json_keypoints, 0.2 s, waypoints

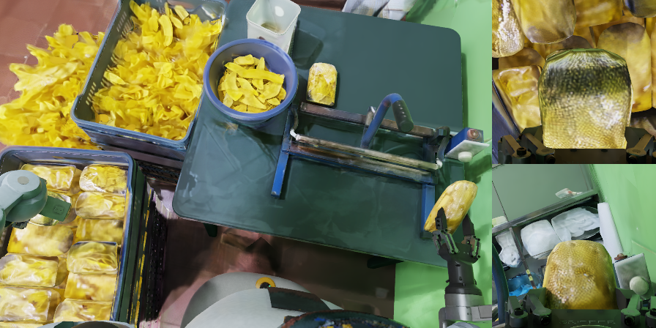R 363 -392 183, 100 6 -7, 3 -93 -36, 73. L 234 654 94, 8 47 -88, -99 13 -2, 85. Camera 110 63 1027, 33 5 -94, 16 -99 0
{"right": {"points": [243.8, -398.6, 190.9, 361.9, -348.5, 199.6, 364.7, -434.9, 166.4]}, "left": {"points": [224.0, 597.7, 199.4, 181.9, 660.6, 92.6, 285.8, 647.0, 95.0]}}

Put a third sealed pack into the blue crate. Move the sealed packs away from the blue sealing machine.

{"right": {"points": [243.6, -398.5, 190.7, 362.1, -358.4, 195.6, 364.2, -424.9, 170.0]}, "left": {"points": [171.3, 637.1, 199.5, 127.0, 693.7, 95.1, 208.8, 699.4, 95.6]}}
